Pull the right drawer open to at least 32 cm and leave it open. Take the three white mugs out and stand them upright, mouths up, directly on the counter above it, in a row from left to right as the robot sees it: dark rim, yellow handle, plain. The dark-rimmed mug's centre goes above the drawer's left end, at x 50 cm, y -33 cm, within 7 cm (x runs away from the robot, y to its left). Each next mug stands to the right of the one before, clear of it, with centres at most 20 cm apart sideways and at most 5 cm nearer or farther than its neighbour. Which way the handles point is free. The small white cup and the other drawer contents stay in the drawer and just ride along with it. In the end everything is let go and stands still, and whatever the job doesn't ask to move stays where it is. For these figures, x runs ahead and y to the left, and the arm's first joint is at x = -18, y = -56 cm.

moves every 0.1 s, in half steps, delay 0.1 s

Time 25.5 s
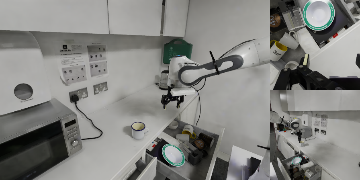C521 R563614445499600503401499485088e655516373

R626672662509560493500e462522575
R660686655509566495500e470528588
R626642613509552495500e479524572
R652658603507554495500e487530583
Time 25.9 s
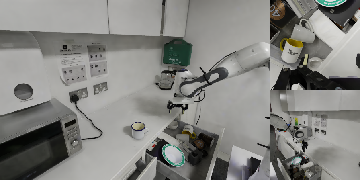C521 R585639470501600507401500515088e652519384

R657658582507556497500e494532586
R666658567506558499500e500536587
R655642547504552499500e505534582
R609604527502538498500e504528563
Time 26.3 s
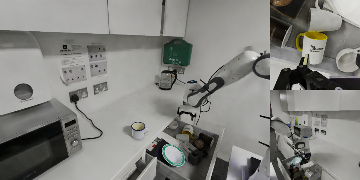C521 R611661481503600509409499541088e651523394

R553558512500522498500e502518539
R509524506500510498500
R489504504
R485500504
